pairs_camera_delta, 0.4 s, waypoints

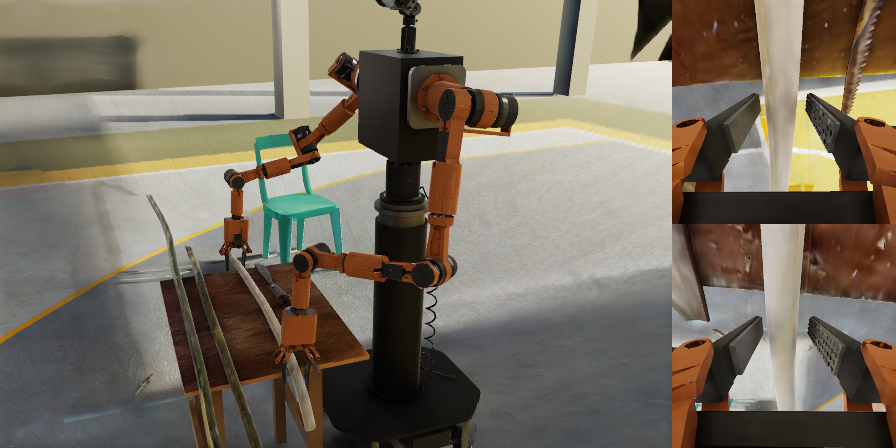R -370 160 2233, -8 95 31, -91 6 -41, 51. L -105 399 1577, -8 94 32, 96 -2 29, 51. Base. Camera 911, 0 -94 -34

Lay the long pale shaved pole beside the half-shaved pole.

R: position x=+1 y=+5 z=+2 rotation rx=+0.1 ry=-0.3 rz=-0.3 grip=-42 | L: position x=-2 y=+4 z=+2 rotation rx=-0.2 ry=+0.1 rz=+0.6 grip=-42 | base forward=+0 left=+0 turn_left=+0.0
